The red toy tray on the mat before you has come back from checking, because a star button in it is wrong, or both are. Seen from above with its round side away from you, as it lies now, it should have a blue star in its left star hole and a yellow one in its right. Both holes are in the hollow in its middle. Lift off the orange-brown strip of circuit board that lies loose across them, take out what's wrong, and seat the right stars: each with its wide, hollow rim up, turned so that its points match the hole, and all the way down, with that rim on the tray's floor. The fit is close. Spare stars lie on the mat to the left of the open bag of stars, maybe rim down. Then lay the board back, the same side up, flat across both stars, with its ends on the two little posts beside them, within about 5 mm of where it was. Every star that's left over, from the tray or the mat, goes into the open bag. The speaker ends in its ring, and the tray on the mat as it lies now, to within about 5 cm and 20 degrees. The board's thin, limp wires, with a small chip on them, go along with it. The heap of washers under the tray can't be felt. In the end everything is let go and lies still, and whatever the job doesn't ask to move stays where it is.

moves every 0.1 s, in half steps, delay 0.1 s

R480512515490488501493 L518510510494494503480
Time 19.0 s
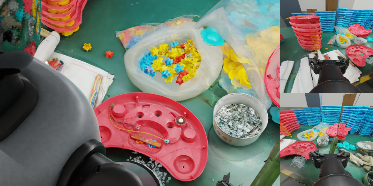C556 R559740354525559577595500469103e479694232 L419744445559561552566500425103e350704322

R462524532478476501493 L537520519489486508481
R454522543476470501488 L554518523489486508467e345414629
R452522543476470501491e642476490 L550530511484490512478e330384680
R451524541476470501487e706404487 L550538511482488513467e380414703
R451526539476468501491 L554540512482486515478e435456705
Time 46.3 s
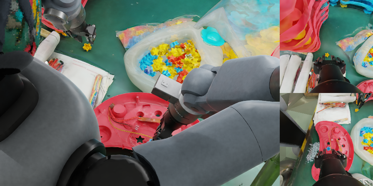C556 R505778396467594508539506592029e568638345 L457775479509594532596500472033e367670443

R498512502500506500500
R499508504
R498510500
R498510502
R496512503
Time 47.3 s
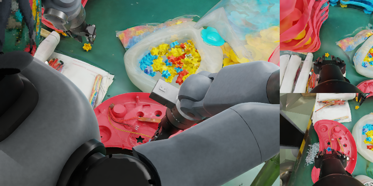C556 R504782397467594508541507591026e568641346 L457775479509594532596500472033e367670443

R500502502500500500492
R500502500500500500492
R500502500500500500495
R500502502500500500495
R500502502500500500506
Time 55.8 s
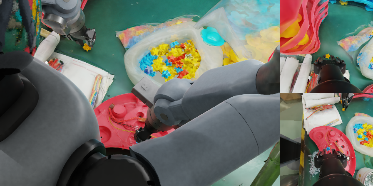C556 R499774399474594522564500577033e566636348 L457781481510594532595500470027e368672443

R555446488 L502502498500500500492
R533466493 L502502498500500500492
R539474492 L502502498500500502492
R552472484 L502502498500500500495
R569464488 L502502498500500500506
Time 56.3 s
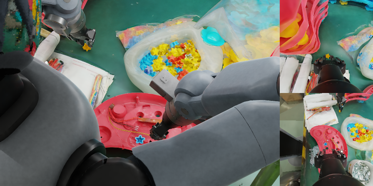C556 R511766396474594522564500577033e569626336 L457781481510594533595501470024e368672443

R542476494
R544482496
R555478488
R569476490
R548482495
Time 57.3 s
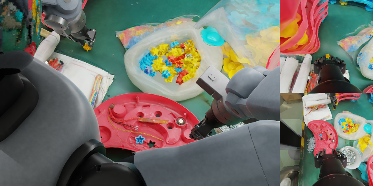C556 R532757392475594522564500577033e570618319 L458781481510594533595501470024e369672443

R518492499
R516492500
R514492498
R514494498
R512494500
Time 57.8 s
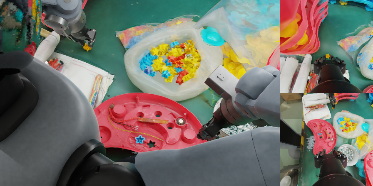C556 R536756391475594522564499577033e571617315 L458781481510594533595501470024e369672443

R512494500
R510494501
R506496499
hold
hold
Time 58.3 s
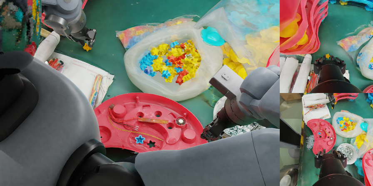C556 R537755391475594522564499577033e571617314 L458781481510594533595501470024e368672443

hold
L500486498
L500472498
L512460482500516500500
L522454471504532497500
L530456457504538497500
L528458454504536499500
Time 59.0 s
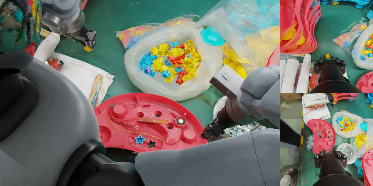C556 R537755391475594522564499576033e571617314 L460775473515594530588501453024e366669442

L532456455504536497500
L530456453504536497500
L528460456504536499500
L531462451504536499500
L531466449504536499500
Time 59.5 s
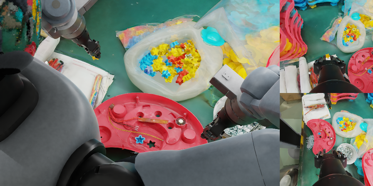C556 R537755391475594522564499577033e571617314 L468767459524594525567503426024e364666442

L532470445502536498500
L534476445502534498500
L536482442504534499500
L527486462504522499500e524474515
L527488462502522498500e527468518
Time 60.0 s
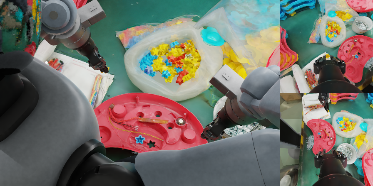C556 R537755391475594522564499577033e571617314 L475765443529594518543504410024e367664444

L532488455504528497500
L529490460504522499500
L528492456502522500500
L533494451504528497500e543474518
L528494458502524498500e543464518
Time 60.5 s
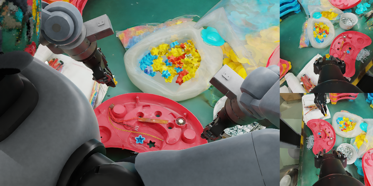C556 R537755391475594522564499577033e571617314 L481765430533594511521504402024e375661447

L527496462504524499500
L534502455504528497500
L527502460502522498500
L525508462502522500500e557470514
L532514453504528499500e577464515
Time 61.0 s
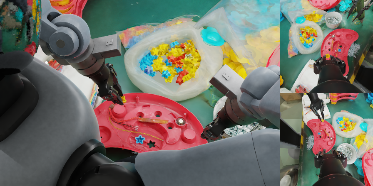C556 R537755391475594522564499577033e571617314 L487767417535594504500505400024e387658451

L528508470504522499500
L524512472502520498500
L530514469504522497500e563478505
L525516464502522500500e575470503
L519504489504512499500
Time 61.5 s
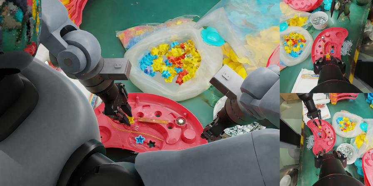C556 R537755391475594522564499577033e571617314 L492772405534594497478506403024e403653453

L518502497504508497500
L521504489502510498500e548470497
L518504485502510498500e558462496
L518500495504510497500
L514500498502506498500
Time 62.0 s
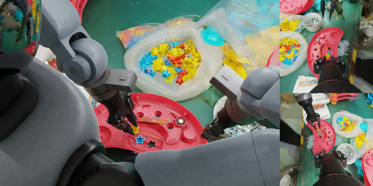C556 R537755391475594522564499577033e571617314 L494774400534594495469507405024e415647452

L516498500502504498500e533474493
L514498498502504498500e539468492
L514496500502506498500
L512498498502504498500
L516498500502504498500
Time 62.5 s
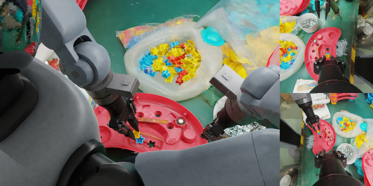C556 R537755391475594522564499577033e571617314 L495776398533594494465507407024e421644451

L514496502e519484493
L511494506e514482496
L509492509
L509492507
L511492505
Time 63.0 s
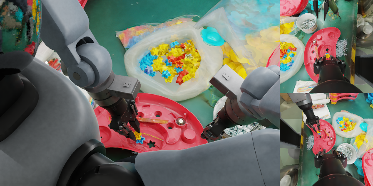C556 R537755391475594522564499577033e571617314 L496776398533594494463507407024e424643450

L511492505
L508494503
L505496503
L502498502
hold
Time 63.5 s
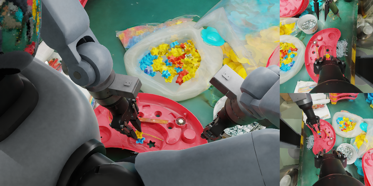C556 R537755391475594522564499577033e571617314 L497775398534594494464507407023e425643450

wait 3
L517502491500498500500
L528502484500496500500
L529504480
L522504485500498500500
L515504490
L509506495
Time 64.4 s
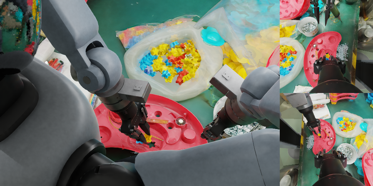C556 R537755391475594522564499577033e571617314 L503775395535593495467508406023e429645449

L510508497500498502500e521500493
L509508495e521500493
L508506497
L504508501
L504510501
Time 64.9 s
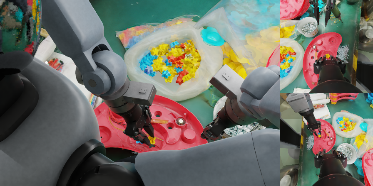C556 R537755391475594522564499577033e571617314 L506777395535594496468508406023e432646448

L504508501
L502506500
L500504498
L497504496
L497504496
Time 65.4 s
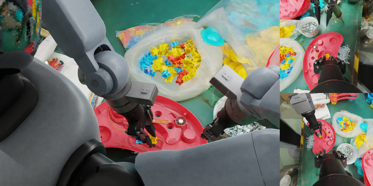C556 R537755391475594522564499577033e571617314 L506778395535594496468508406023e433646448

L497506496
L498504498
hold
L498502498
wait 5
L498502498
hold
hold
L500502500
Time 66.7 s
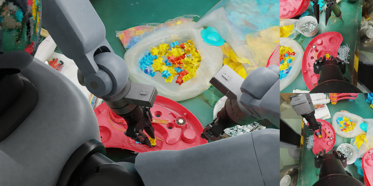C556 R537755391475594522564499577033e571617314 L506779395534594495467507406023e433647448

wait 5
L500502502
L500504502
L500506500
L500506500
L500506500
L500506502
L500506500
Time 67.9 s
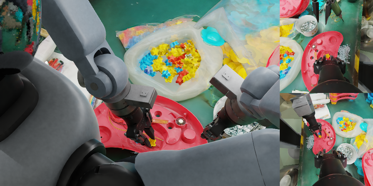C556 R537755391475594522564499577033e571617314 L506780395534594495467507406023e433648448

L500506500
hold
hold
hold
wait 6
L500500500500500500514
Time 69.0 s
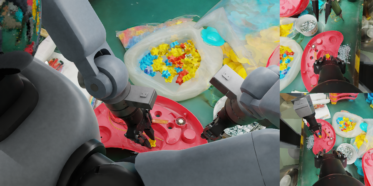C556 R537755391475594522564499577033e571617314 L506781395534594495467507406023e433649448

L500500500500500500509
L500500498500500500506
L499502494
L499502494
L499500494
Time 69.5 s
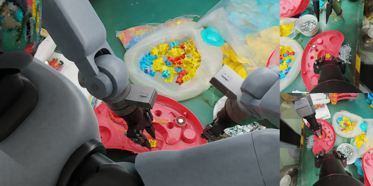C556 R537755391475594522564499577033e571617314 L506781396535594496468508406031e433648448

L499500494
L499502494
L497486496
L496468499
L486460518496492501495
L477462540494482501495
L473472550494482501492
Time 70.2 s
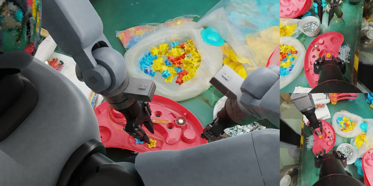C556 R537755391475594522564499577033e571617314 L504775400534594496474506404028e428644449

L474480544494486501492
L475488540496488503494
L485492520498494502500e488478500
L488492516498496500500e493476497
L488490518498496500500
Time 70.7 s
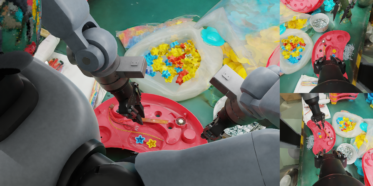C556 R537755391475594522564499577033e571617314 L499772408534594496481503402021e419639450

L487492520498494500500
L490492514498494500500
L491494509
L493494507498498500500
L491494509498496500500
